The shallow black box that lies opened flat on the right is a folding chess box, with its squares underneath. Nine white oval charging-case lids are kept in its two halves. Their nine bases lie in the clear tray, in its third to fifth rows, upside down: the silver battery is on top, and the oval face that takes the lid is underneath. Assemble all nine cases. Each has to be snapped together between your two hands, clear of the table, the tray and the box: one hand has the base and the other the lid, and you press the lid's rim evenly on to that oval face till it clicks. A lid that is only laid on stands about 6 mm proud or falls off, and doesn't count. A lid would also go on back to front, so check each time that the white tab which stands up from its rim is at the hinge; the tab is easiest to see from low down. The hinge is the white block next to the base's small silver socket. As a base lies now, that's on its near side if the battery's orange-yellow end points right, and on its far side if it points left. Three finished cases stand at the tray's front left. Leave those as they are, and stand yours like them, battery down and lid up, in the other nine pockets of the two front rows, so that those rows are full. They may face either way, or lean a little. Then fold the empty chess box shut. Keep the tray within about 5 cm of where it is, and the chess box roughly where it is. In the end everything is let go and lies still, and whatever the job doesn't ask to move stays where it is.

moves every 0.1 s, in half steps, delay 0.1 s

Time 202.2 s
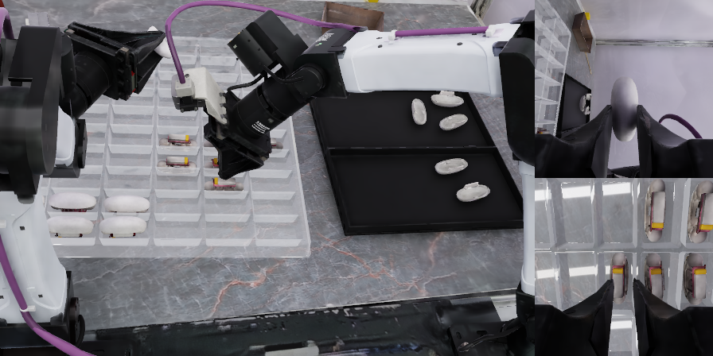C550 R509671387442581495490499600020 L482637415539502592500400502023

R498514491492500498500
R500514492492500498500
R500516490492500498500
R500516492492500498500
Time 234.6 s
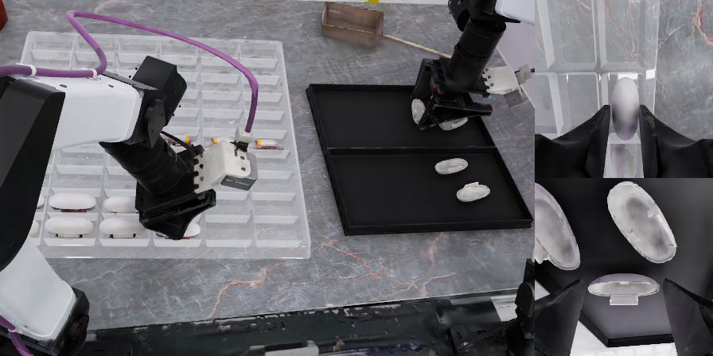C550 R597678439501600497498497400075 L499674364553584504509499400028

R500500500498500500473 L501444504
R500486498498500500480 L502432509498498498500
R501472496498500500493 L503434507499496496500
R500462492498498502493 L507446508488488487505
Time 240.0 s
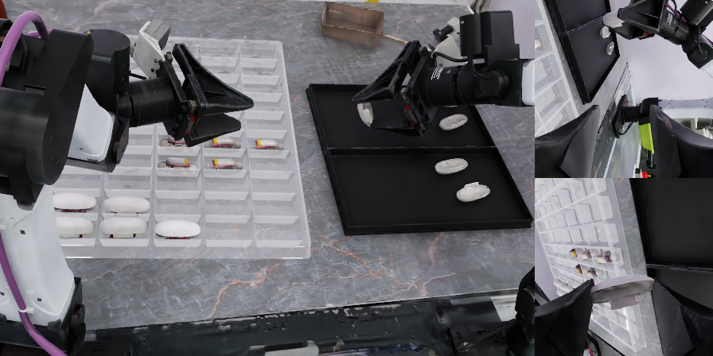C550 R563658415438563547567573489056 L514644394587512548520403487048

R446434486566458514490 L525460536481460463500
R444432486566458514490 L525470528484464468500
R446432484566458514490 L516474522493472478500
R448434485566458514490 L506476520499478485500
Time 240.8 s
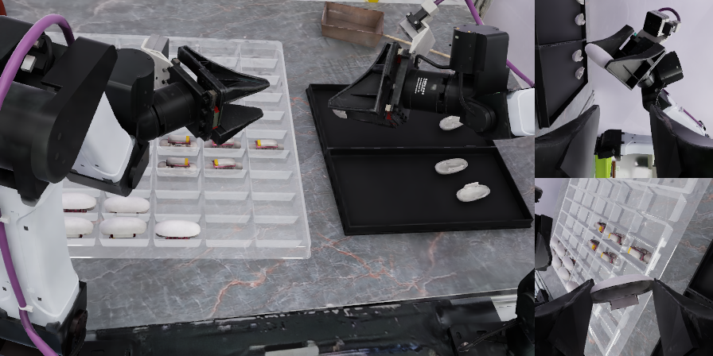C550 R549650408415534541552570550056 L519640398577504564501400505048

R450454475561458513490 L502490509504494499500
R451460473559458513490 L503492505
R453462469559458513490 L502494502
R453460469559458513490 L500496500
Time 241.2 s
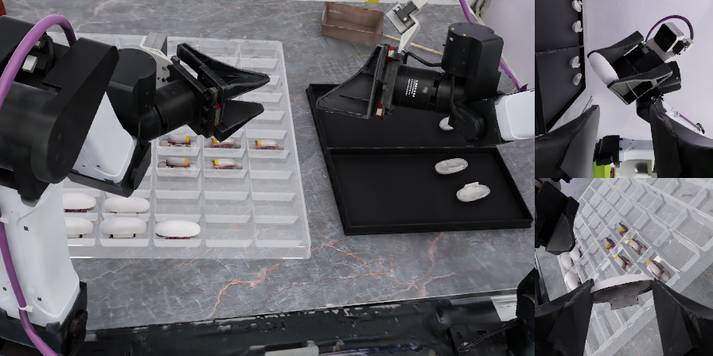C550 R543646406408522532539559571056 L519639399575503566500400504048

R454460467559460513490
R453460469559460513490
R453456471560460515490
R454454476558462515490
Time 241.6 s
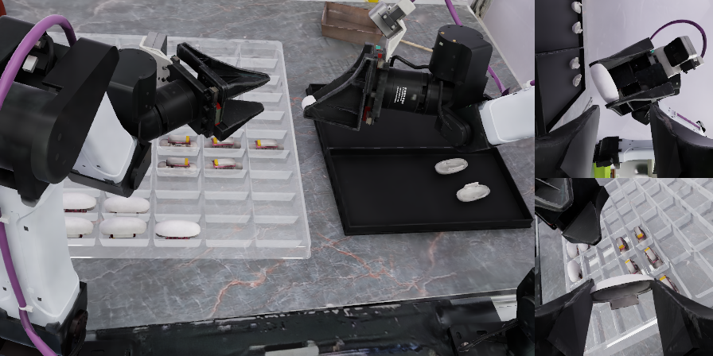C550 R536645400402512516519541589056 L519639399574503567500400503048

R464452486548470515490
R467448491546474514490
R471450494542478513490
R471456494538478512490
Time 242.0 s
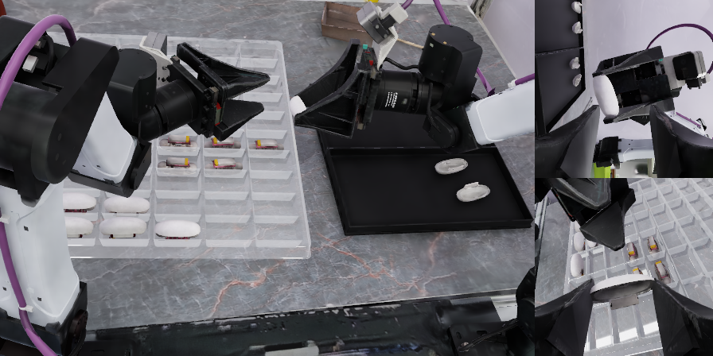C550 R532643397400507503505525597056 L519639399574503567500400503048

R473460494535480510490
R478464497529484508490
R478464497527486508490
R478468497525486507490
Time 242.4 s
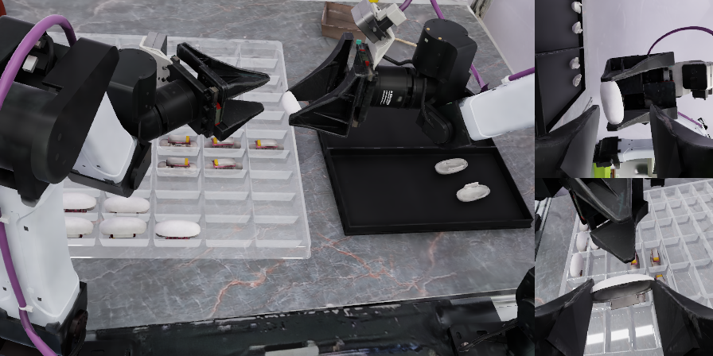C550 R529641395400505495496513599056 L519639399574503567500400503048

R476470497523486507490
R482474500519490506490
R487476503513494505490
R490478506511496504490
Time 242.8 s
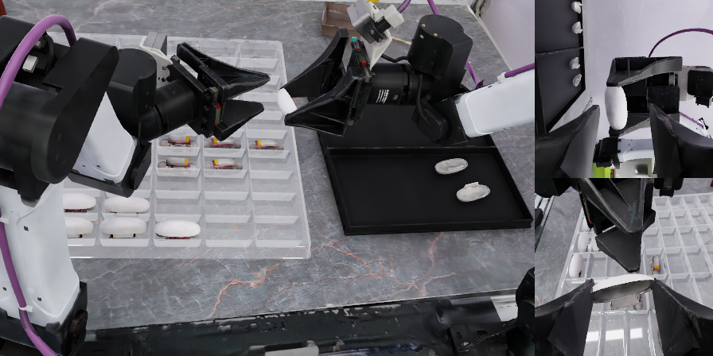C550 R527640394401504490490507599056 L519639399574503567500400503048

R490478506509498504490
R490478506507498504490
R490478508507498504490
R492480507505498503490
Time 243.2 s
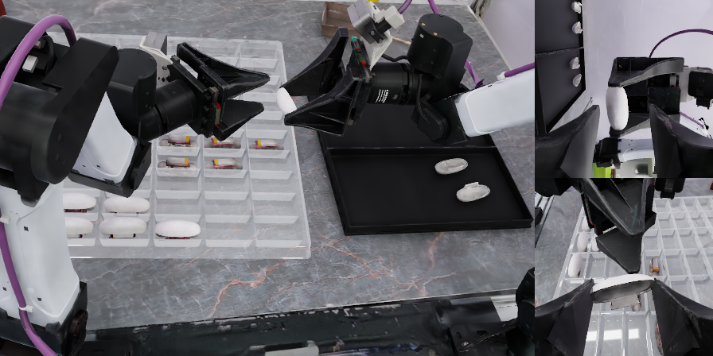C550 R527639394401503489489504599056 L519639399574502567500400503048

R495488503
hold
hold
hold
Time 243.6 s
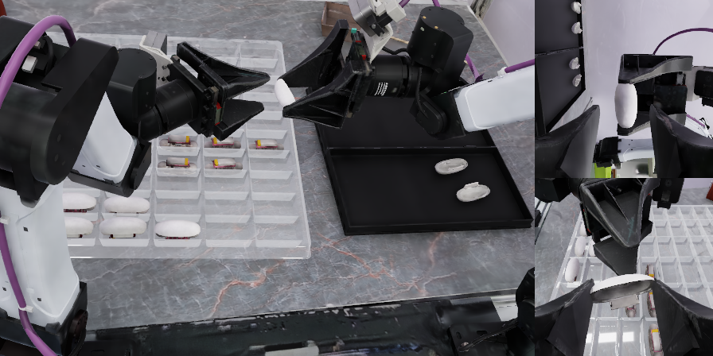C550 R526637395401502489489501599056 L519638399574502567500400503048

hold
hold
hold
hold
hold
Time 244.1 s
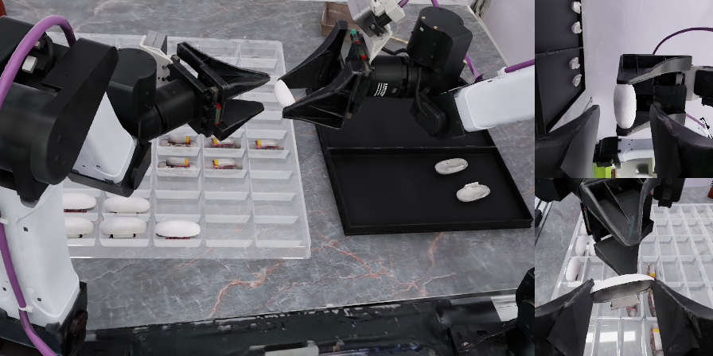C550 R526637395401502488489502599056 L519638399575502567500400503048

L504502499498486500500
L508504500498472500500
L521506496496460501500
L527510500494452501500
L523510509494458501500
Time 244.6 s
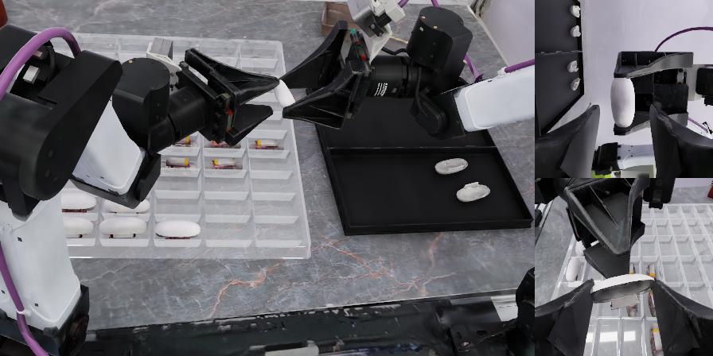C550 R526637395401502488489502599056 L523638396570502572501400502048

L513516515494466501500
L500522520492474500500
L496520518492482500500
L497520514492488500500
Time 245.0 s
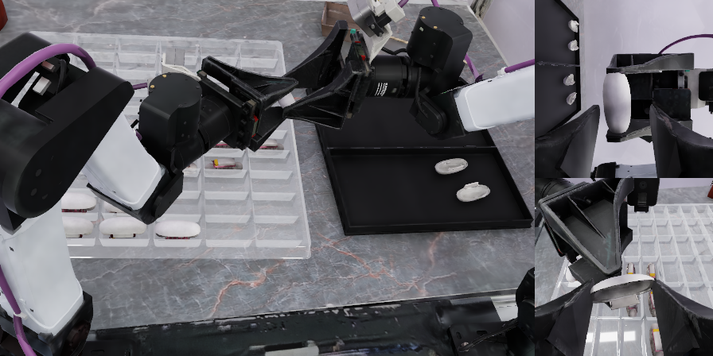C550 R526637395401502488489502599056 L528637396561501579501400501048

L498520510492492500500
L498520508492494500500
L501520506492496500500
L501520506492496500500
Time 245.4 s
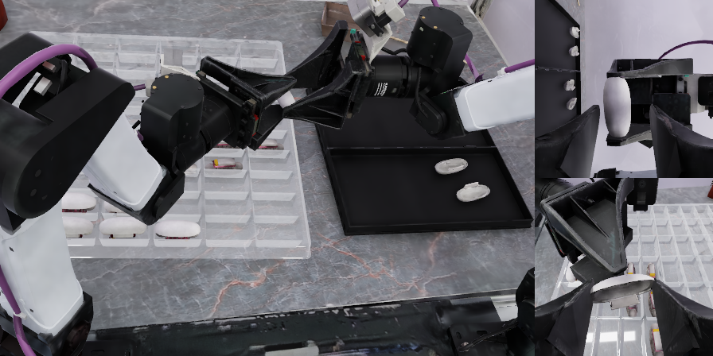C550 R526637395401502488489502599056 L527637397559501581501400501048

L501520504492496500500
L501520504494496501460
L501516504494498501460
L499512504496498501463
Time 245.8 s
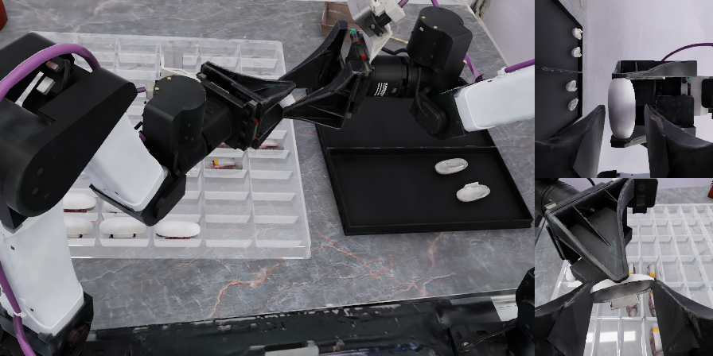C550 R526637395401502489489502599056 L527638397558503582501400503030

L500504502498500500478
L500504502498500500478
L500504502498500500478
R500498500502500502516 L500504502
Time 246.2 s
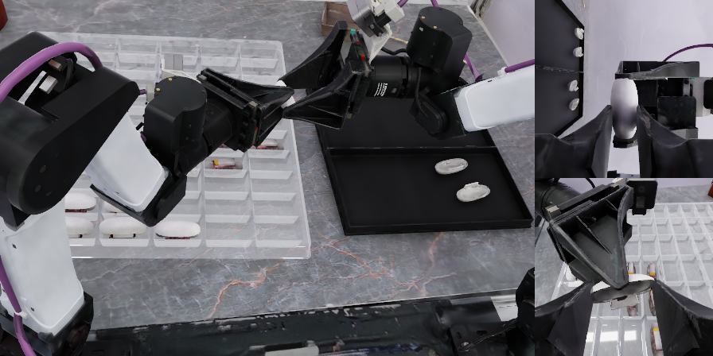C550 R526637395401503489489502599056 L527639397558504582501400504023

R500498500502500502516 L500504502
R500498500502500502514
L498494500
L498488500
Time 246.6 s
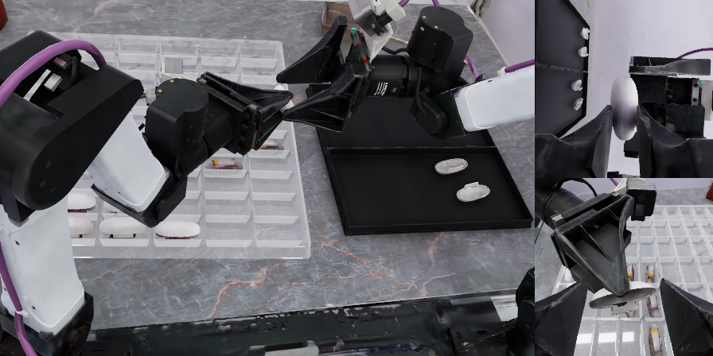C550 R526636395401502489489501599070 L527641398557506582501400506023

R500504498 L500488500
R500506498 L498488500
R504508499 L483488502
R508508500 L470488506504498499490
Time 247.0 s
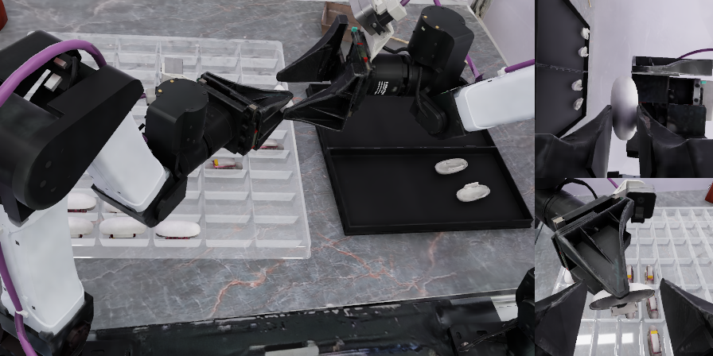C550 R526636395401501489489501599070 L527641398557506582501400507023

R515506499 L444486514504494499490
R522506501 L424486518504492499490
R528506502 L417488517504492499490
R524510501499502494500 L415494514502492500490
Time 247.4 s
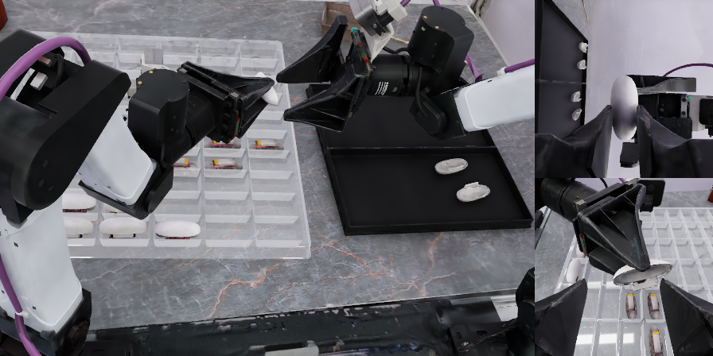C550 R526636395401501487487501599070 L518639402552504585500400505023

R520514500500502490500 L420498511502494502490
R515514497499502485500 L419498513502494502490
R513508499501502488500 L444500504
R504508501504502482489 L446502505502496502490
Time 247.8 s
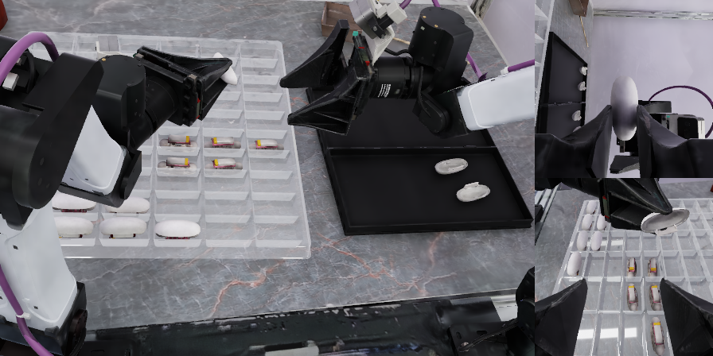C550 R528639395401505487488503599070 L504638407545503589499400504023

R493510505507502477489 L443502508502496502490
R486512509510504472491 L427500515502492502490
R487510503509504475500 L440500514502494502490
R488518499508504471487 L444498514502494502490
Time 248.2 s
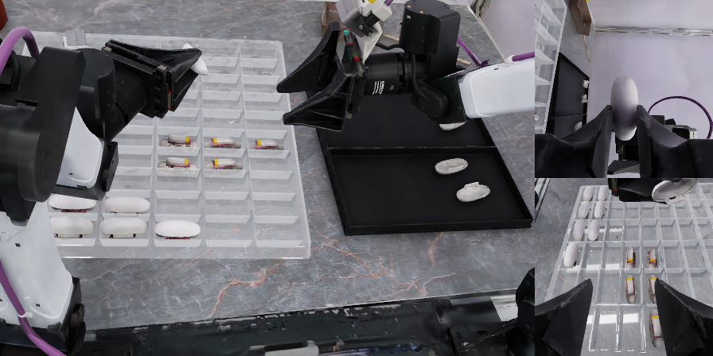C550 R527641396402512487488503599060 L495638409541503591499400504023

R490524500507504469487 L443496518502496502490
R483524502510504465490 L427496527503492503490
R489520502508504471500 L439500526502494502490
R485538501508504463487 L450504522499496504490
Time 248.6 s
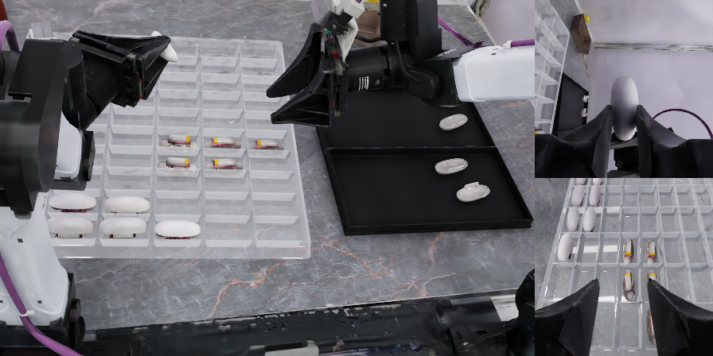C550 R522642396404526488488501599047 L482637413533502594498400503023

R483554502506504454487 L457502517501498504490
R472562504506504446476 L468500514
R471566502506504442484 L477504509
R477572501507506438489 L497506503
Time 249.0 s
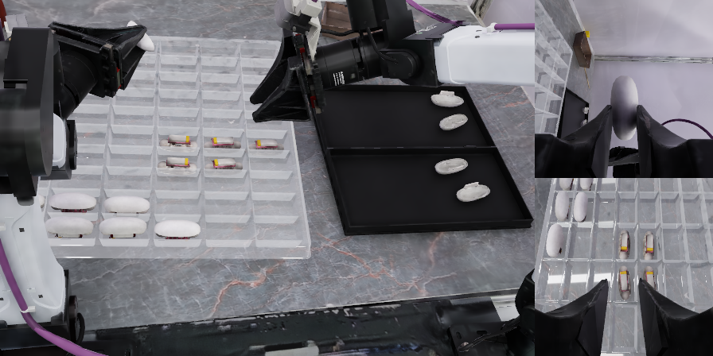C550 R517645396408539490488499599031 L476636416530501595498400502023

R484572501508506436500 L504504501
R487570501508506436500 L504504501
R493564503509506439500 L502504500
R505552503507504450500 L502504502
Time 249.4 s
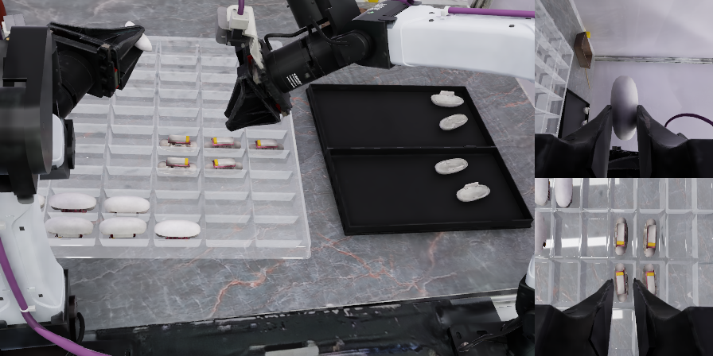C550 R509653396421561492489498599021 L475636416530502595498400502023

R516546501505504458500 L502504502
R522540501503502468500 L500504502
R518534502504502474500
R512528501505500478500
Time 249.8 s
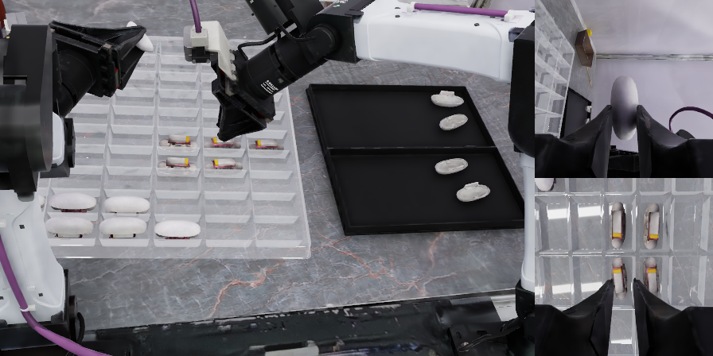C550 R507660397434575495491498600021 L475637416532502595500400502023

R509522498504498482500
R508518500503498488500
R510516500502498492500
R512518501502498492500
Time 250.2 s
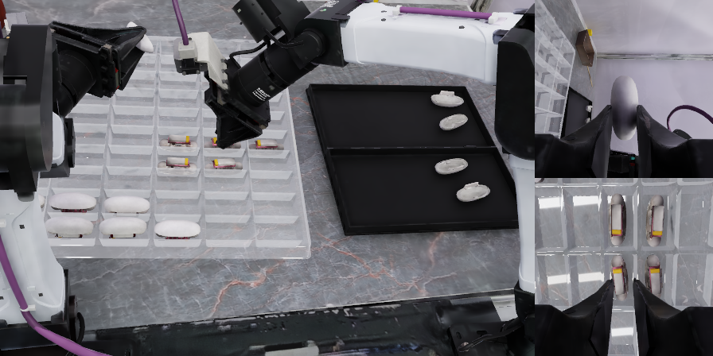C550 R507664396439579496491498600021 L475637416532502595500400502023

R510516500503498495500
R510516500501498494500
R510514500501498494500
R510514500501496494500
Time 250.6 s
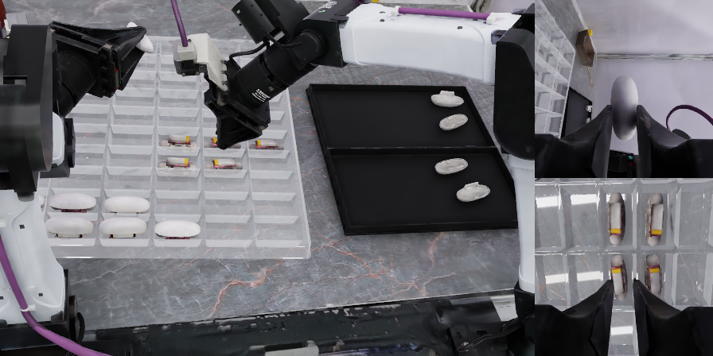C550 R507664397439579497492498600021 L475637416532502595500400502023

R510512500501496494500
R510510500
R509508498
R509506498
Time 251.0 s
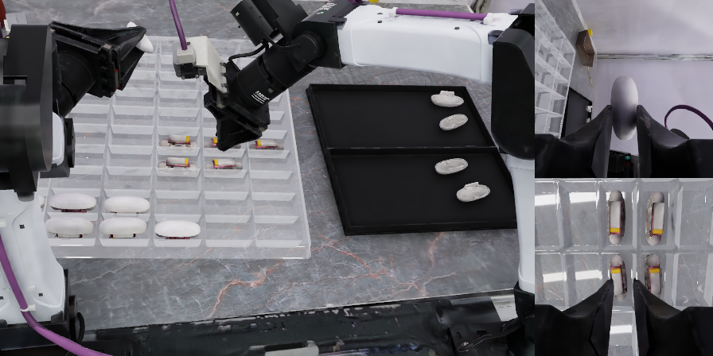C550 R507665397440580497490497599021 L475637416532502595500400502023

R509504498
R507504495
R505504497
hold
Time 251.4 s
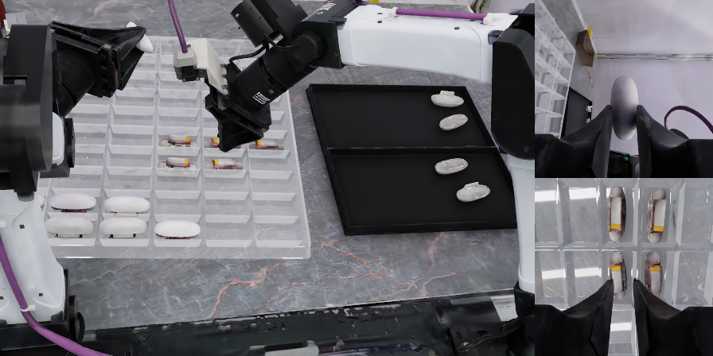C550 R508666397441581496489497599021 L475637416532502595500400502023

hold
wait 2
R503508495500494500500
R506516491500488498500
R506524489499488496500
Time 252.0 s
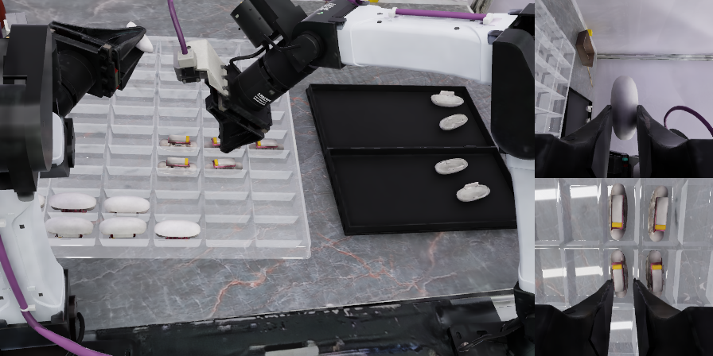C550 R508666396442581496489497599021 L475637416532502595500400502023

R506530489497490495500
R507532487493494494500
R507530487493496494500
R504524489495496497500
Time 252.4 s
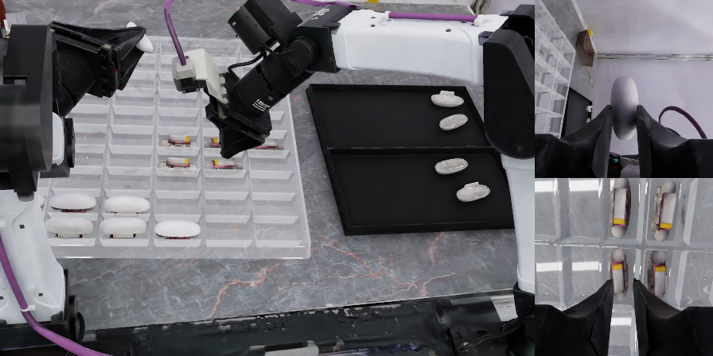C550 R509670396444583494485497599021 L475637416532502595500400502023

R504520489494496499500
R504520489494496499500
R504522489495498497500
R504520489494498499500
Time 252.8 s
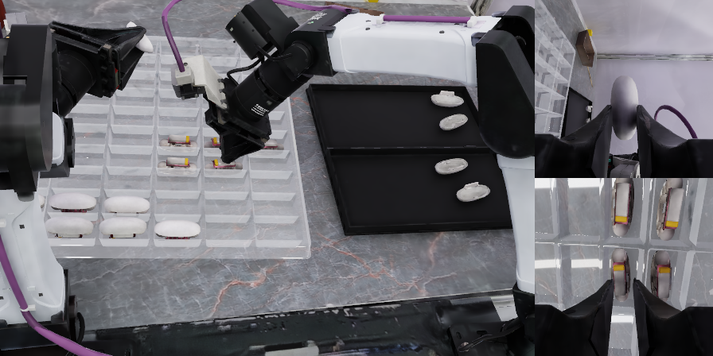C550 R509672396445584493485498599021 L475637416532502595500400502023

R504522489493498496500
R504522489493498496500
R504522489493498496500
R502516490494498499500
